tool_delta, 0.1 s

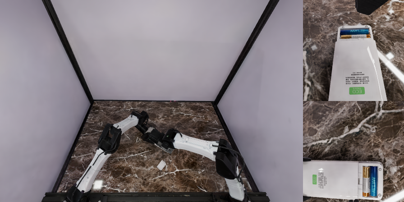R 115 801 382, 12 90 43, 84 14 -52, 0. L 47 858 441, 73 51 -45, -53 2 -85, 54. Camera 874, 2 72 69, 100 -3 0

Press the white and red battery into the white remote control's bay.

R498499502499500499500 L500500500500500500489
